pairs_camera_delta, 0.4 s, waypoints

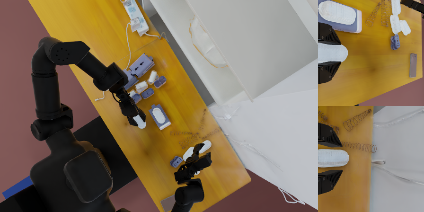R 258 243 1210, 52 -34 78, 57 82 -3, 51. L -106 86 1194, 34 58 74, -86 51 -1, 37. Camera 1287, 1 -4 -100

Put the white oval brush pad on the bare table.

R: position x=+0 y=+0 z=+0 rotation rx=+0.0 ry=+0.1 rz=+0.0 grip=-1 | L: position x=-1 y=+3 z=+54 rotation rx=-0.1 ry=-0.3 rz=+0.0 grip=-37
